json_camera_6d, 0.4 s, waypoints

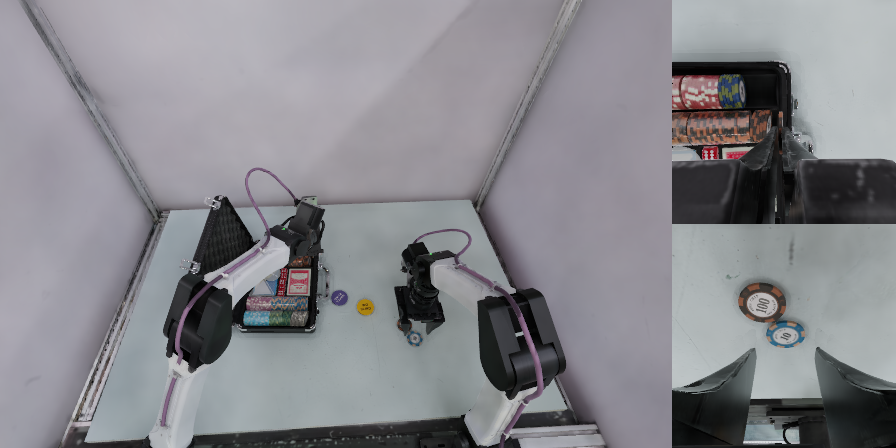R 210 272 864, -1 64 77, 100 -3 4, 54. L -71 65 964, 7 -7 100, 100 -5 -7, 3. Camera 869, 0 -66 -75
{"right": {"position": [0.210, 0.272, 0.864], "rotation": [-0.052, -0.766, 0.640, 0.999, -0.033, 0.042], "gripper": 0.054}, "left": {"position": [-0.071, 0.065, 0.964], "rotation": [-0.052, -0.997, -0.062, 0.996, -0.048, -0.070], "gripper": 0.003}}

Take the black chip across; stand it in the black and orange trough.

{"right": {"position": [0.210, 0.292, 0.883], "rotation": [-0.047, -0.747, 0.663, 0.999, -0.033, 0.033], "gripper": 0.054}, "left": {"position": [-0.081, 0.086, 0.985], "rotation": [-0.053, -0.997, -0.054, 0.997, -0.050, -0.061], "gripper": 0.000}}
